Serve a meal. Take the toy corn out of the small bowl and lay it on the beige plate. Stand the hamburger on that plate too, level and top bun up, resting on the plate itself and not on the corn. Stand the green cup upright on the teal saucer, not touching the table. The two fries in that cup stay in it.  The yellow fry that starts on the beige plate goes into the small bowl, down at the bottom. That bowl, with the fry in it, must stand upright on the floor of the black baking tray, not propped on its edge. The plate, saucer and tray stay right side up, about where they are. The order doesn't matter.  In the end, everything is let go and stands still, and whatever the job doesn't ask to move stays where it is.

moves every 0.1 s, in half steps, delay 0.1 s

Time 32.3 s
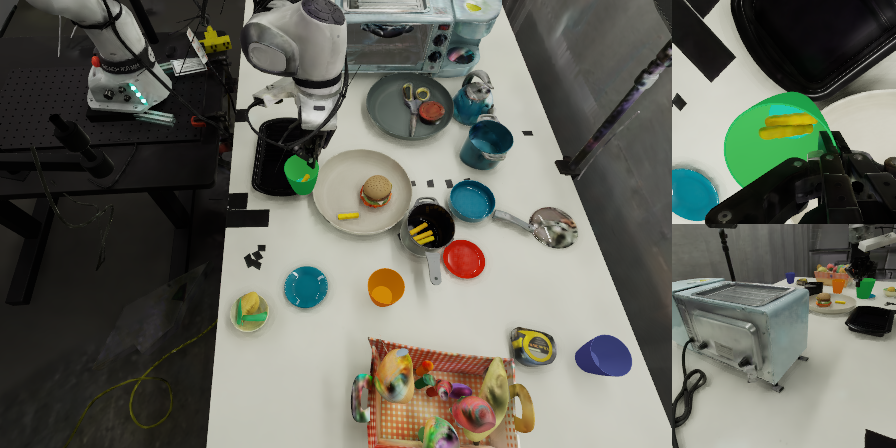C563 R486681380490599488565515574004e408546433

R514518398499510502497
R513520395499510502497
R515520396501508503497
R513520395501508503497
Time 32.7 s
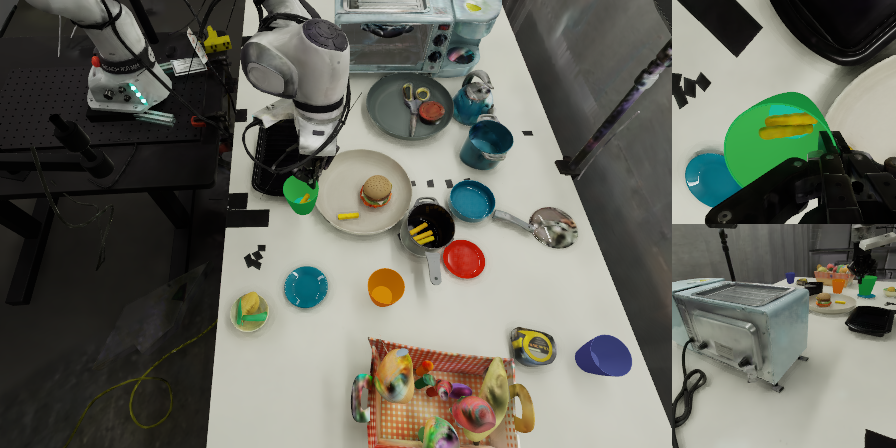C563 R487681366490599489569515570004e411550428

R514520394501508503497
R514522394499510502497
R514522394499510502497
R514522394499510502497
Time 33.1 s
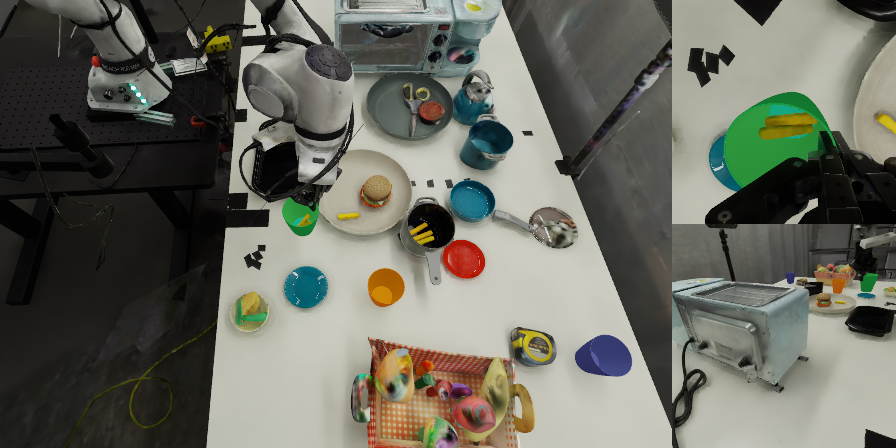C563 R488681352489599490573515567004e414555422

R514522391499510502497
R514524391499510502497
R514524391499510502497
R513526419499506502497
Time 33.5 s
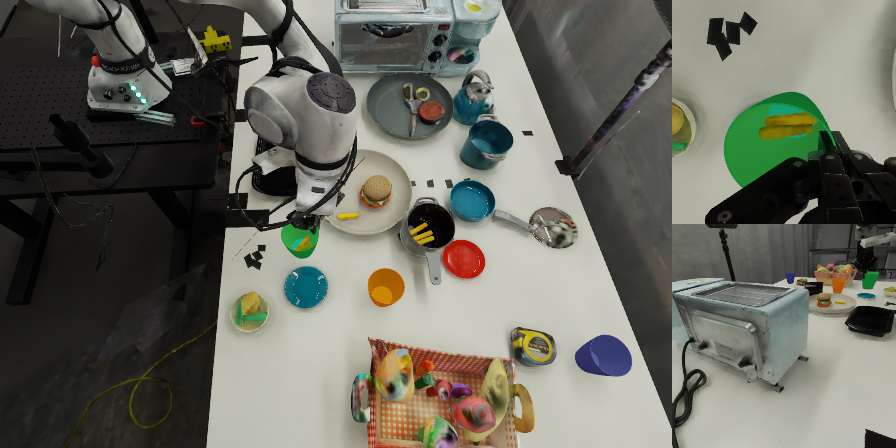C563 R489681338489599491577515562004e416562416

R514538429
R513546442499504502497
R511550445
R508546453
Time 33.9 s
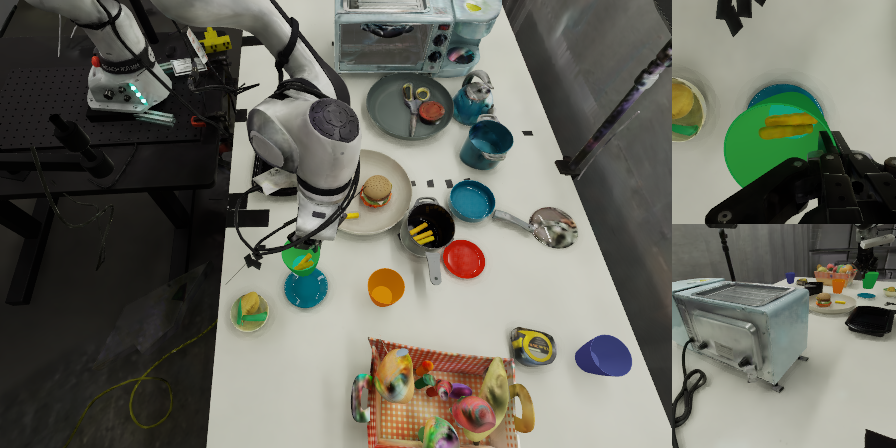C563 R490683329489599491579514560004e418568411

R505546461
R504544472
R504540479
R502540482
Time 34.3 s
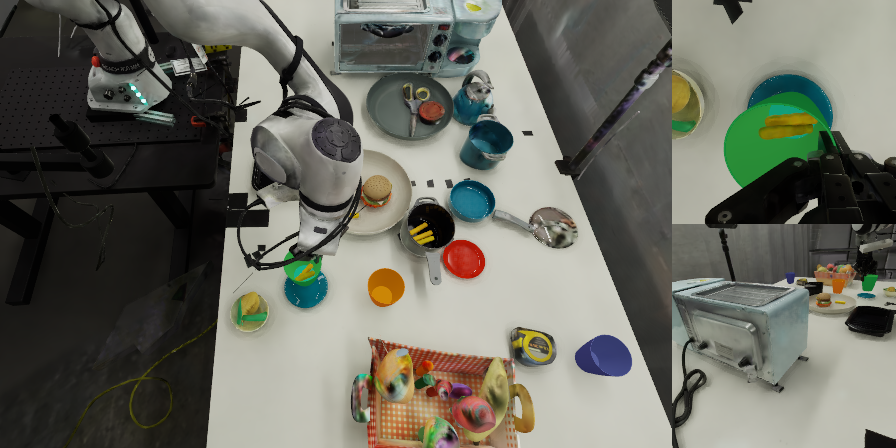C563 R490687326488599492579514559004e420573409

R502538482
R502538482
R500538481
R500532481
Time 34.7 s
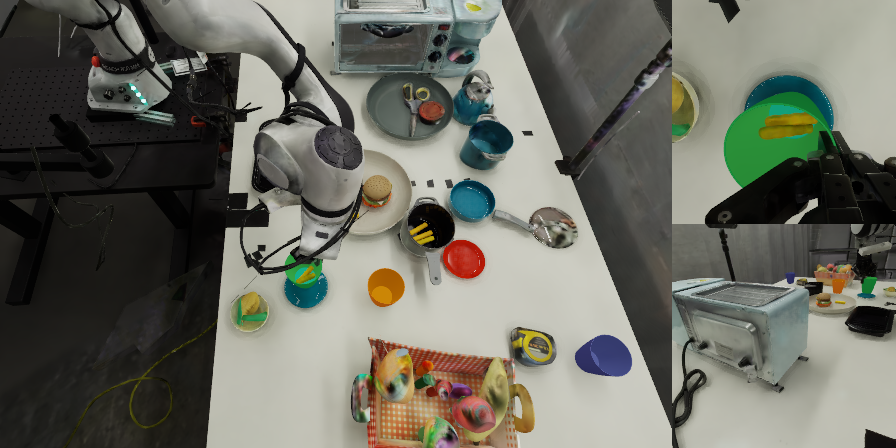C563 R490690326488599492579514559004e421575408

R502526482
R502522482
R502520482
R501520484
